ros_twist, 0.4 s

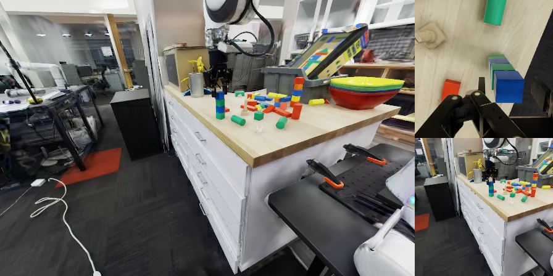R 558 229 111, -2 0 -100, -26 97 0, 58. Camera -9 534 249, 81 -34 -47, -41 -91 -6

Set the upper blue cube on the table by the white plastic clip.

twist: {linear: {x: 0.000, y: -0.001, z: 0.000}, angular: {x: 0.00, y: 0.00, z: -0.01}}
gripper: {position: 0.019}
